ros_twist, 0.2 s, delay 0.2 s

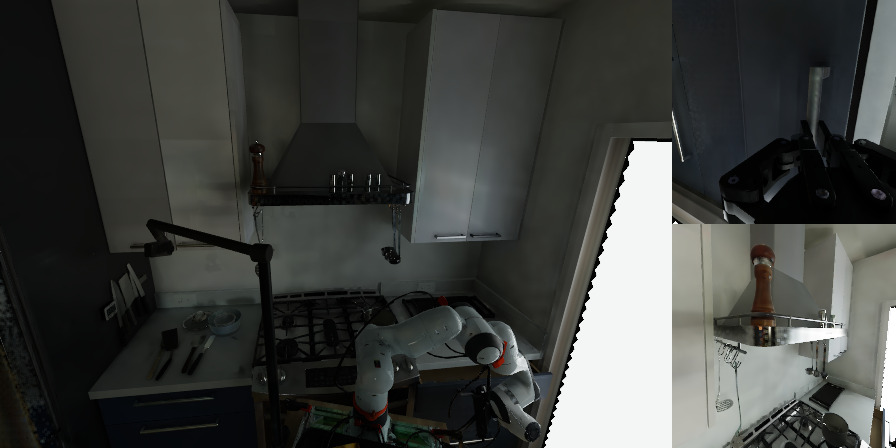R 371 -450 -76, 84 31 -45, 43 15 89, 13. Camera -803 -41 1051, 94 20 -29, 21 -98 1

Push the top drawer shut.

twist: {linear: {x: 0.083, y: 0.029, z: 0.000}, angular: {x: -0.01, y: 0.01, z: 0.00}}
gripper: {position: 0.000}
